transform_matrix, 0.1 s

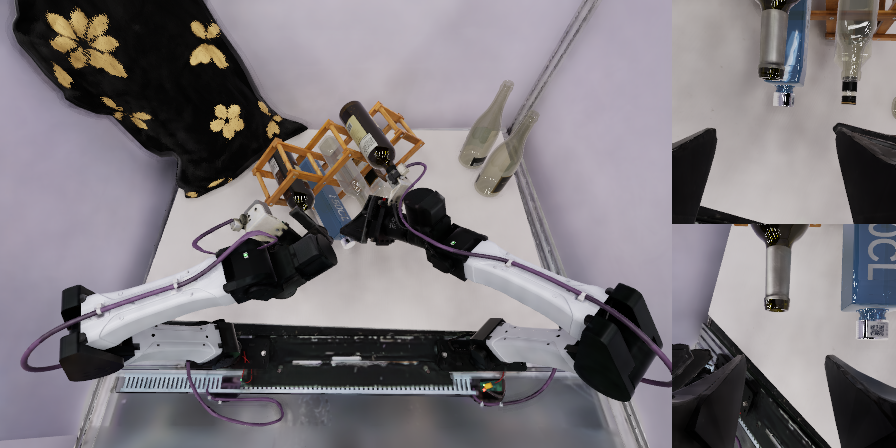R 245 -3 204, 52 76 -40, 34 -61 -72, 60. L 198 100 228, 81 2 -59, 42 -72 55, 84. Camera -111 13 854, 49 3 -87, 1 -100 -3
right matrix: 0.786 0.339 0.517 0.245 -0.236 -0.609 0.757 -0.003 0.572 -0.717 -0.399 0.204; gripper: 0.060
left matrix: 0.413 0.418 0.809 0.198 0.693 -0.721 0.018 0.100 0.591 0.553 -0.587 0.228; gripper: 0.084

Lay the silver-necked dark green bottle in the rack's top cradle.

right matrix: 0.810 0.305 0.500 0.249 -0.217 -0.636 0.740 0.042 0.544 -0.709 -0.449 0.186
left matrix: 0.412 0.418 0.810 0.198 0.693 -0.721 0.019 0.100 0.591 0.553 -0.587 0.228; gripper: 0.085
